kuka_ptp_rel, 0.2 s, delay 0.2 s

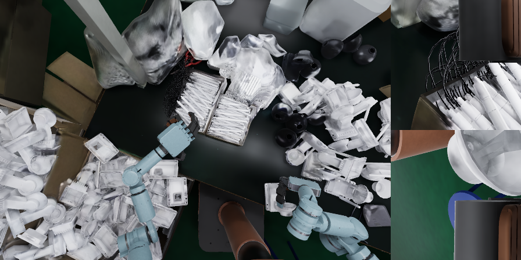R joints 148 -117 27 64 28 -128 -103, 263 -131 161, -92 23 -31, -6 72 70, 124, tips -78 -50 122, -116 -189 105, -91 -202 100, -14 -81 62, 5 -92 53. L joints -108 -72 -105 73 -93 -68 -58, 566 332 182, 40 38 -84, 83 -54 15, 97, tips -77 62 115, -98 172 112, -73 183 109, -12 82 61, 8 92 53. Camera 499 264 1082, 7 0 -100, 1 -100 0

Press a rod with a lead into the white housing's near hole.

R: PTP_REL {A1 -0.34, A2 -0.14, A3 -2.45, A4 -0.99, A5 4.18, A6 -0.44, A7 3.46}
R: GRIP(113.6)
R: SET_thumb({thumb_x 0.3, thumb_y -1.7, thumb_z -0.6})
R: SET_index({index_x 2.7, index_y 4.4, index_z 2.7})
R: SET_middle({middle_x 2.5, middle_y 4.2, middle_z 2.8})
L: PTP_REL {A1 -0.22, A2 -0.80, A3 -0.21, A4 -4.81, A5 -1.33, A6 0.01, A7 4.99}
L: GRIP(97.3)
L: SET_index({index_x 0.7, index_y -1.3, index_z 0.4})
